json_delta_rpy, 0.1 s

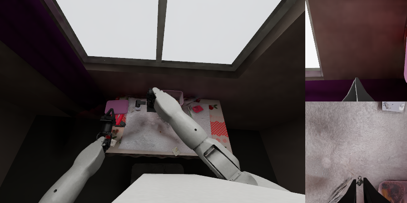R 504 67 100, 1 9 -100, 100 0 1, 9. L 477 322 147, 100 -6 -1, -1 0 -100, 0. Base. Head 0 62. Camera 160 60 878, 46 0 -89, 1 -100 1

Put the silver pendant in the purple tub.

{"right": {"position": {"x": 10.4, "y": -14.8, "z": 11.8}, "rotation": {"roll": 1.1, "pitch": -1.5, "yaw": 0.6}, "grip": 0.07}}
